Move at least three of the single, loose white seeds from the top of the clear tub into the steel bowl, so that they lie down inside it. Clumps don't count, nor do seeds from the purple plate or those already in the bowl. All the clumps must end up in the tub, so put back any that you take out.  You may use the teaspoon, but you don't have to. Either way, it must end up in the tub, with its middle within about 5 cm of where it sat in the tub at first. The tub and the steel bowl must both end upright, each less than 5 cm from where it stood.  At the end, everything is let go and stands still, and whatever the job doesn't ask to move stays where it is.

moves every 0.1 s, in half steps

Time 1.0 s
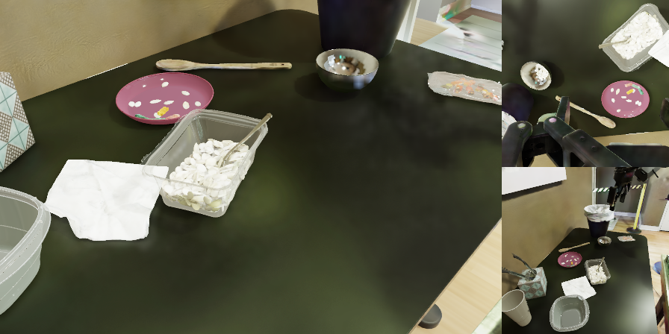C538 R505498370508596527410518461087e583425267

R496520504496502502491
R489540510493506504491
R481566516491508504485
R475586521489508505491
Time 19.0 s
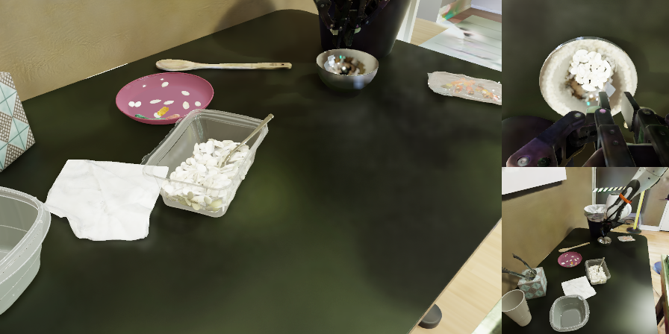C538 R541583445495598520403500476019e567446347

R461496426492504497500
R464500431492506497500
R465496435495506498500
R458494429495506498500
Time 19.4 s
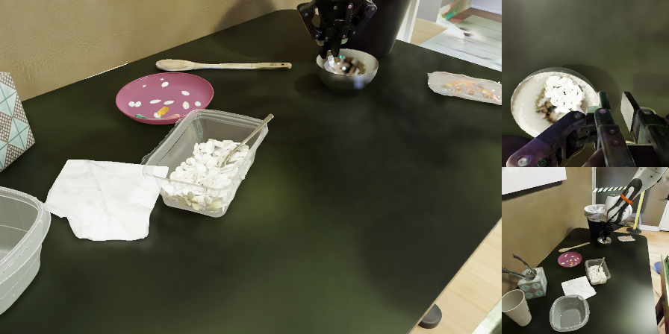C538 R534583434495599516403499476019e564442342

R467492447496506497500
R464490444498506496500
R460490442498506496500
R453492432498506496500
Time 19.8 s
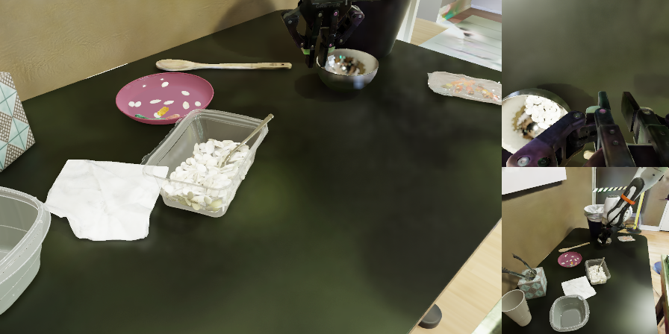C538 R527583424495599513403498477019e561439339

R466492450498504496500
R466492450
R465492448498504496500
R458492438498506496500
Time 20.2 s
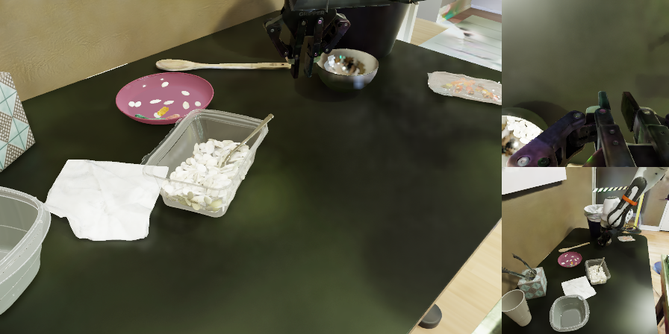C538 R521583416496599511403498477019e559438336

R468492453500504496500
R464490449500504496500
R460490446500504496500
R454490438498504496500
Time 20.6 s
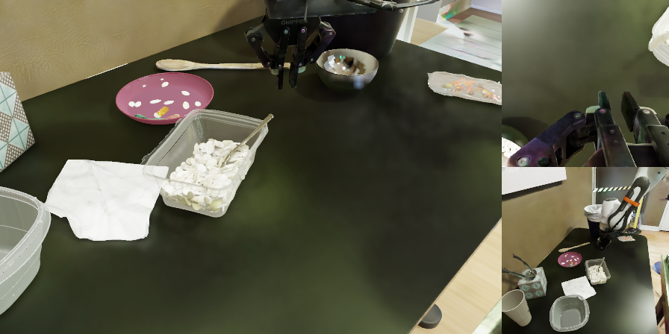C538 R513583406496600509402498478019e556436332

R466490454
R464490451498504496500
R460490446498504496500
R450490435497504495500
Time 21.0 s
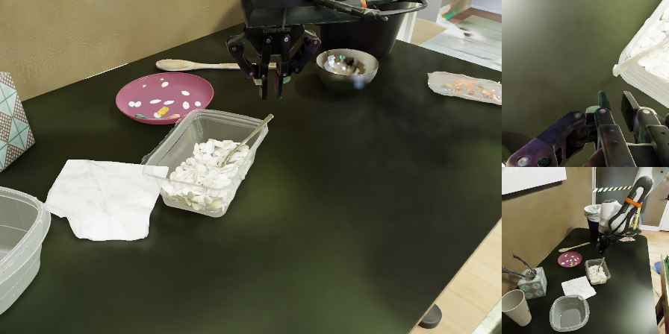C538 R508583399496600508402498479019e554434329

R462490450498504496500
R461490448497504495500
R460490446497504495500
R453490436496504496500
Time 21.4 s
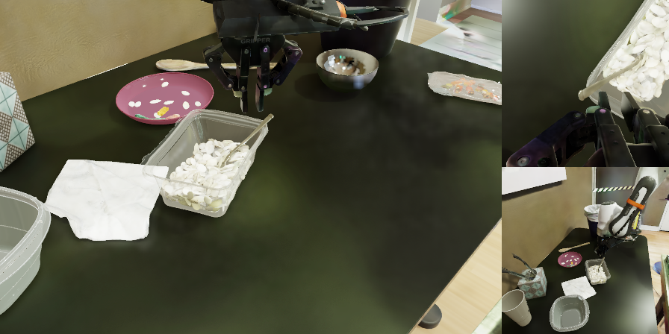C538 R501583390497600506402498479019e552433326

R463490452497504495500
R461490448497504495500
R462490450497506495500
R461490448497506495500
